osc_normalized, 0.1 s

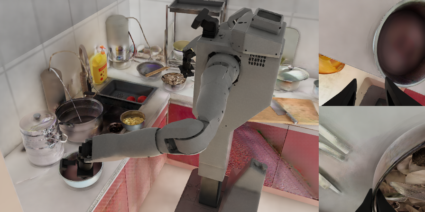R 367 -500 275, 7 -9 -99, 78 62 0, 5. L 457 663 371, 36 -16 -92, 46 -82 32, 36. Camera -241 1476 1434, 31 -76 -56, -93 -38 0

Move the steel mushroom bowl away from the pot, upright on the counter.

[0.001, 0.019, 0.049, 0.002, 0.002, 0.012, 1.00, 0.000, 0.000, 0.000, 0.000, 0.000, 0.000, 0.17]
